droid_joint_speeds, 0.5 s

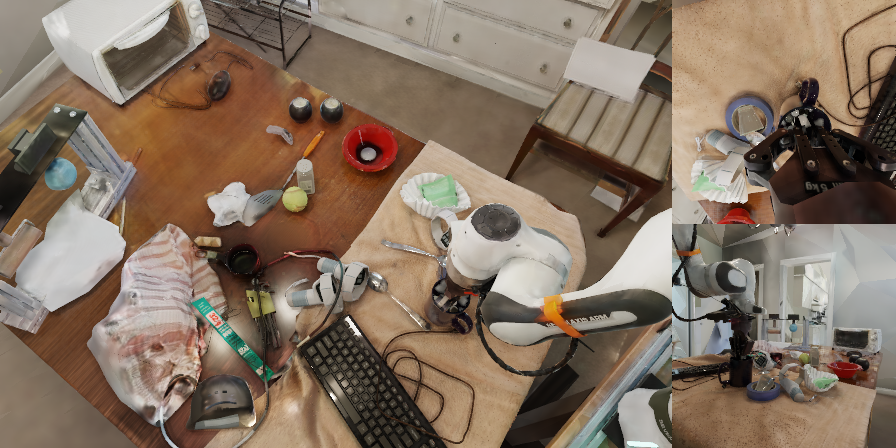R joints 20 7 -2 -142 -1 149 15, 443 150 88, -3 -1 -100, -7 100 -1, 16. Camera 359 546 1046, 35 -30 -89, -65 -76 0

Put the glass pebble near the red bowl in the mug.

[0.00, 0.02, 0.00, 0.00, 0.00, 0.02, 0.00, 1.00]
